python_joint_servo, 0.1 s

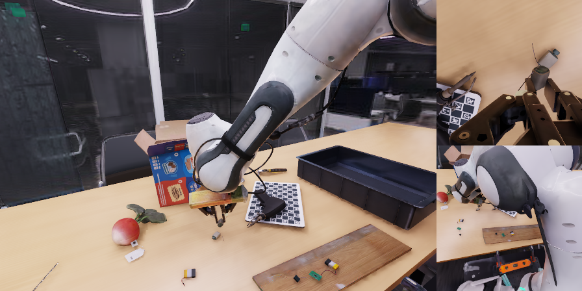R joints 31 34 -10 -108 -12 142 59, 600 205 67, 7 -18 -98, 48 87 -13, 19. Camera 106 480 506, 83 -46 -32, -49 -87 -2
arm.servo_j([0.539, 0.594, -0.167, -1.889, -0.202, 2.479, 1.035])
arm.gripper.move(0.019)

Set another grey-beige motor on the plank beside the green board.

arm.servo_j([0.530, 0.420, -0.156, -2.162, -0.293, 2.638, 0.856])
arm.gripper.move(0.000)
